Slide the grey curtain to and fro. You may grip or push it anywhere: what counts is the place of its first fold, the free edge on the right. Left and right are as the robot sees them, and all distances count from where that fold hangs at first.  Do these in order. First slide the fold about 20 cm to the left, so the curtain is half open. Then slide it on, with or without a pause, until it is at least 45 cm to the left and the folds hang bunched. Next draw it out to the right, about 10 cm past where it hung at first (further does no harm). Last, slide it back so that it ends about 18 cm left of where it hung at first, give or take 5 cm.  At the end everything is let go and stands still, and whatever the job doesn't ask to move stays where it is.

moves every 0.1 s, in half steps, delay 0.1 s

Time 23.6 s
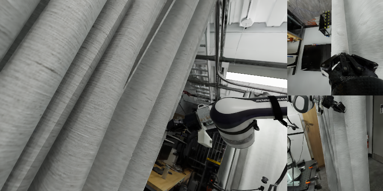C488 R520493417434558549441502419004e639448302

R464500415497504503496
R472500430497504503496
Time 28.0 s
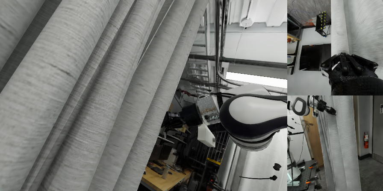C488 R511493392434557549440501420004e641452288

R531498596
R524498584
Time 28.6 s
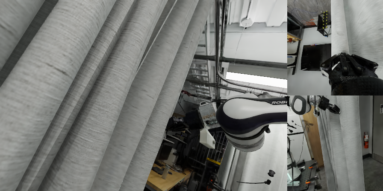C488 R518493407434557549441500419004e642450296

R527498587
R528500589
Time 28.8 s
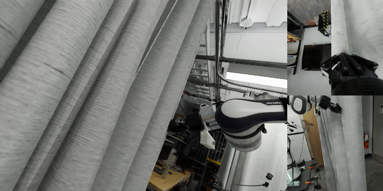C488 R521493412434556549441500420004e642450299

R534500599
R528500585
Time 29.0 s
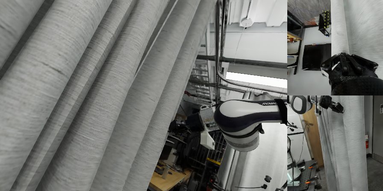C488 R523493417434556549440500420004e642450302

R529500587
R531500588
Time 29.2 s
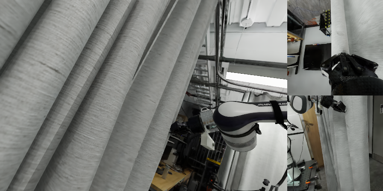C488 R527493424434556550440500420004e643450306

R534500597
R529500581
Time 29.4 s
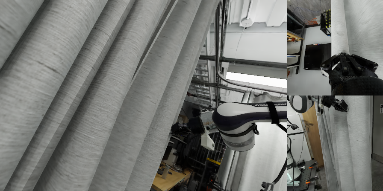C488 R529493430434556550440500420004e643450309

R528500585
R529500587
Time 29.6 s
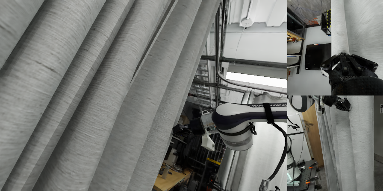C488 R532493435434556550440500420004e643450312

R534500597
R528500583
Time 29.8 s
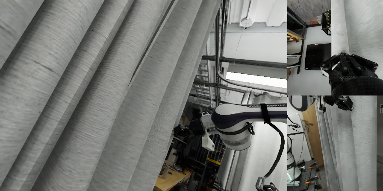C488 R534493439434556550440500420004e643450314

R530500584
R531500586
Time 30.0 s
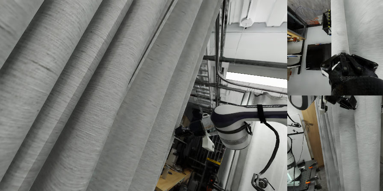C488 R537493445434556550440500420004e643450318

R535500595
R529500581
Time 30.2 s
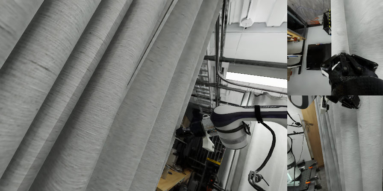C488 R539493450434556550440500420004e643450321

R530500584
R531500586
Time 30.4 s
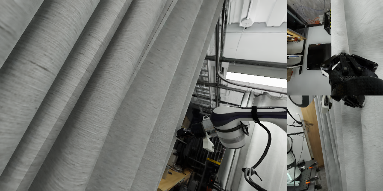C488 R542493456433556550440500420004e643451324

R537500594
R529500579
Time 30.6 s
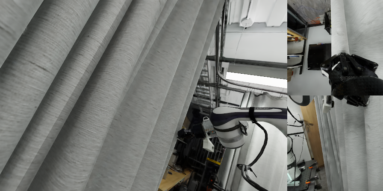C488 R544493461433555550440500420004e642451328

R533500580
R534500583497502495496
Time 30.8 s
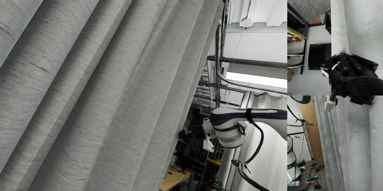C488 R548493468433555550440500420004e642452332

R541500591497502495496
R533500574497502495496
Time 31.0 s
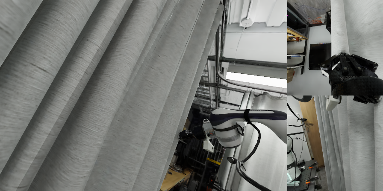C488 R550493472433555550440500420004e641453335

R534500576497500495496
R536500579497500495496
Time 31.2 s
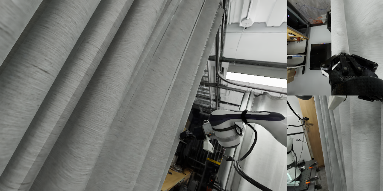C488 R553493479434555551439500421004e640454339

R540500586497500495496
R532500570
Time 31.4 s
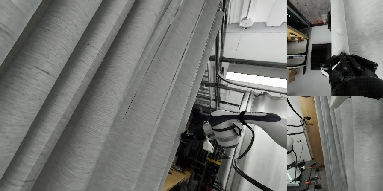C488 R556493485434555551439500421004e639455343

R529500565497498495496
R530500563497496495496
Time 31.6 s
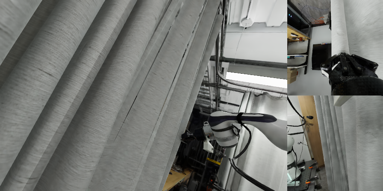C488 R558493489434555551438500421004e638456346

R514500525497496495496
R495500488
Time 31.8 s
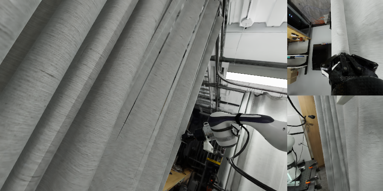C488 R560493494434556551439500421004e638458348

R477500450
R464500423
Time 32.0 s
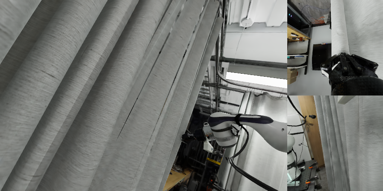C488 R559493493434556550439500421004e638458349

R457500404
R464500423
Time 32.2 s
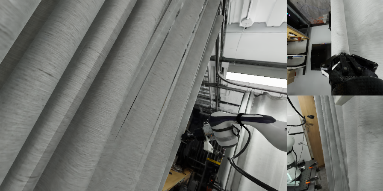C488 R557493488433556549441500419004e639457346

R466500424497506497496
R464500423497506497496
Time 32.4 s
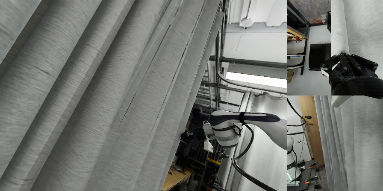C488 R553493481433556548442500419004e640455341

R458500413497506497496
R465500432497506497496
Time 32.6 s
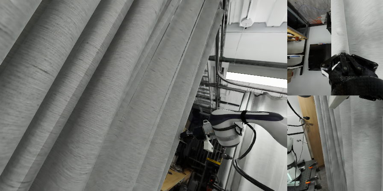C488 R552493477433556548442500419004e641454338

R464500431497508497496
R460500428496508499496
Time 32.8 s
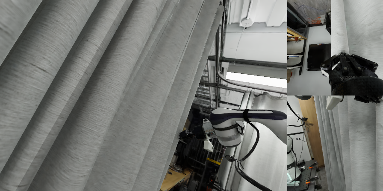C488 R549493471433557548442501419004e641453334

R455500416498506499496
R463500433498506499496
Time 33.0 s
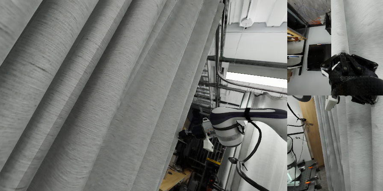C488 R546493464434557549441501419004e641451330

R462500431
R461498426
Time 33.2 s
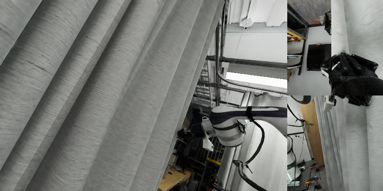C488 R543493460434557549441501419004e641451327

R457498417
R465498432
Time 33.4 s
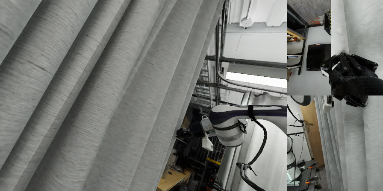C488 R541493456434557549441501420004e640450324

R465498427
R464498421
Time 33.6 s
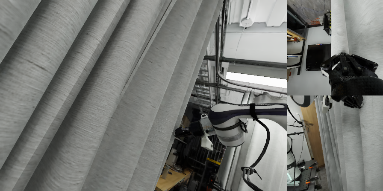C488 R538493451434557550440501420004e640449321

R459498409
R467498426
